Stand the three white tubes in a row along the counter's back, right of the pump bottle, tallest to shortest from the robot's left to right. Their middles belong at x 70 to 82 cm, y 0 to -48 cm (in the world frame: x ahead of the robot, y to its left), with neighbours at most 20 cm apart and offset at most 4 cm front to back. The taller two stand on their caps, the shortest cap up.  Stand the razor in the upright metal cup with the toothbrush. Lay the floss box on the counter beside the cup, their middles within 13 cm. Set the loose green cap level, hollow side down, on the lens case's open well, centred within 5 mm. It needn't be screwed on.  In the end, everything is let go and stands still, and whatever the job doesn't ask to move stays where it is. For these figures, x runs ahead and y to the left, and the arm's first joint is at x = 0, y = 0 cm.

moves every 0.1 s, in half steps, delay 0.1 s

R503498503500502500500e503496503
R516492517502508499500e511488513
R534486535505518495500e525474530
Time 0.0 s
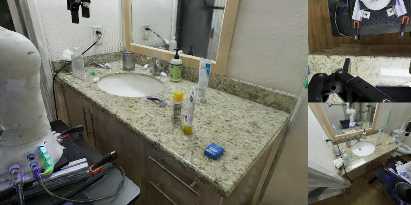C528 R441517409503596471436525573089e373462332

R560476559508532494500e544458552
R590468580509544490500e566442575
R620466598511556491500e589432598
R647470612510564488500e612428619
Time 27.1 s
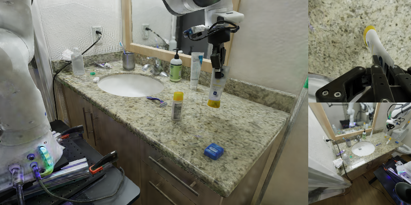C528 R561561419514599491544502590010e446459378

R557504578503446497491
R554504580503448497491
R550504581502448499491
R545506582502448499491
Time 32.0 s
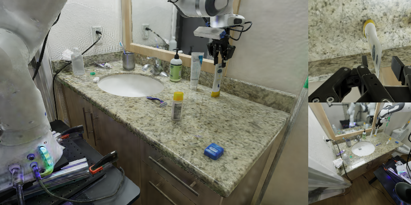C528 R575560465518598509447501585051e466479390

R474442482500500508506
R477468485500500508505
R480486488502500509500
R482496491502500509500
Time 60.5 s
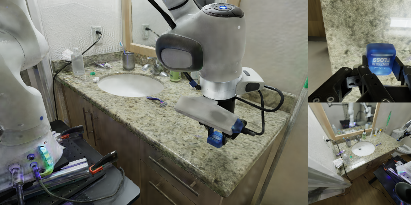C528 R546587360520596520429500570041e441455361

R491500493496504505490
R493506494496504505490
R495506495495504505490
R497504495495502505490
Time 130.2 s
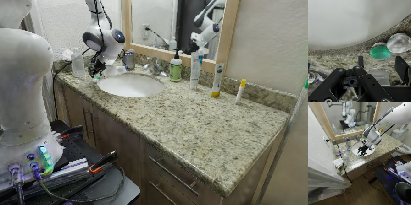C528 R415593514451570551429501430055e420461407

R531388457498500501513
R539384436495500503507
R533404428495500505508
R523426427494498507500
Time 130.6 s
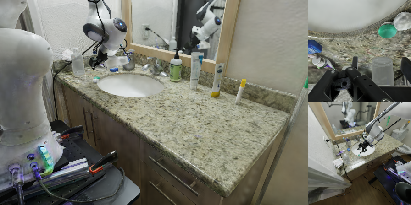C528 R421579513453570553428504430068e418456399

R507456440492498506500
R496478449492498506500
R491490458490498506500
R489494464492496506500
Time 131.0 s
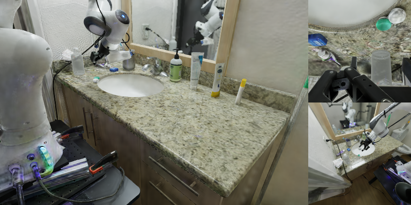C528 R423574510453570554428504431071e417453393

R490494468492496506500
R492492471492496506500
R497490474495498505500
R499490481
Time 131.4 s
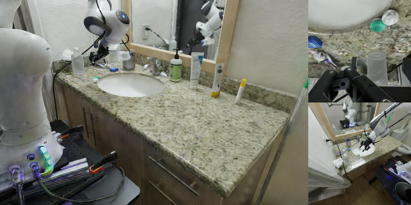C528 R422574507451571551429501429071e417453392

R501492488
R499498496
hold
R499502504
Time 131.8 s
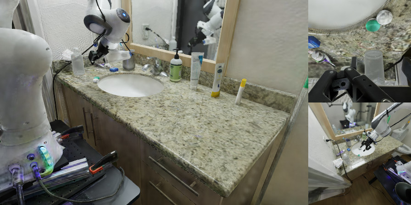C528 R422573505450570550429500430071e417452390

R501504504
R501504504
R501504504
R501504504
R501504504
R501504504
R501504504
R501504504
R501502504
R501502504
R501500504
R501500504
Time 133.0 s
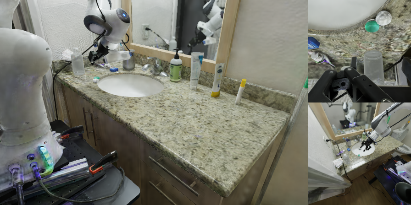C528 R422574505450571550429500430071e417452390

R501500504
R501500504
hold
hold
hold
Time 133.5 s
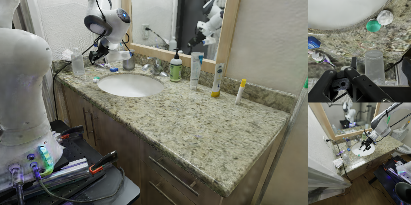C528 R422574505450570550429500430071e417452391

done
